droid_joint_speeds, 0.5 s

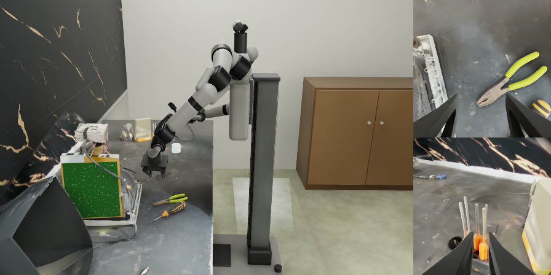R joints 32 33 21 -105 27 -12 -47, 468 -299 119, 84 53 -14, 54 -84 -1, 15. L joints -38 77 -63 -79 6 -26 -51, 376 391 123, 0 -38 -92, -100 5 -2, 49. Torso joints 705. Base. Camera 95 1886 842, 5 -94 -34, -100 -5 0

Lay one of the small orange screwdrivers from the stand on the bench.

[0.00, 0.00, 0.00, 0.00, 0.00, 0.00, 0.00, 0.84, -0.04, 0.22, -0.15, -0.27, 0.60, 0.32, 0.21, 0.45, 0.000, 0.000, 0.000, 0.000]
